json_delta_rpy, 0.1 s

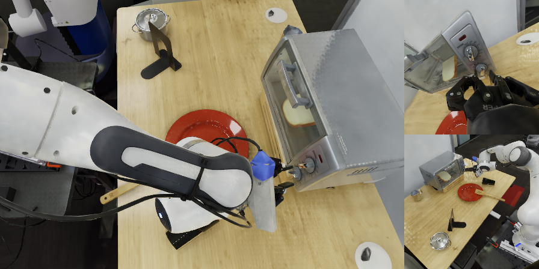R 804 -230 113, 86 33 -39, 8 -85 -53, 41. Camera 580 -418 747, 1 44 -90, 100 -2 0

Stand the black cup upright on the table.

{"arm": {"position": {"x": -13.4, "y": -4.7, "z": 9.2}, "rotation": {"roll": -0.4, "pitch": 0.6, "yaw": 0.5}, "grip": 0.93}}
